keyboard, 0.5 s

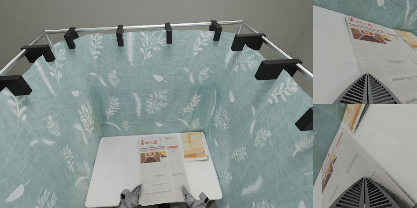R 169 1276 390, -28 56 78, 53 77 -36, 0. L -148 1274 402, 37 50 78, 91 -35 -21, 0. Camera 1291, -2 71 70, 100 2 0

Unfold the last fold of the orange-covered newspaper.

R> d1 s11
